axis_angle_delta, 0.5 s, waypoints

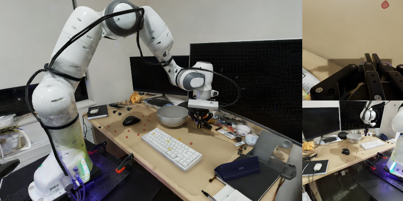R 546 -327 71, 0 2 -100, -28 96 2, 9. Camera -217 -560 503, 76 56 -34, 58 -81 -4

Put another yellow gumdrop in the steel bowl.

position: 2.7 13.0 6.3; rotation: -0.75 0.18 -0.63 1.8; gripper: 0.0
